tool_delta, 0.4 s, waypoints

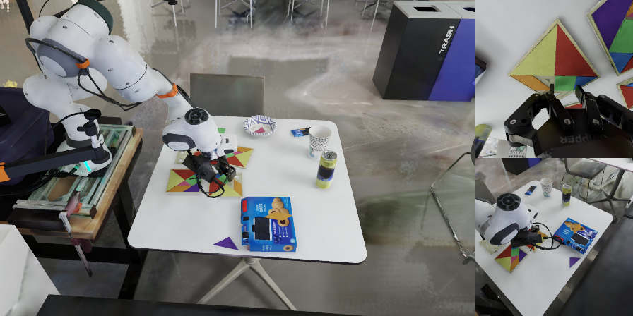R -45 898 945, 24 94 23, -71 0 70, 48. Camera 920, 0 65 76, 100 0 0

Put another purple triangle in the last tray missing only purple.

R497501500499499500499
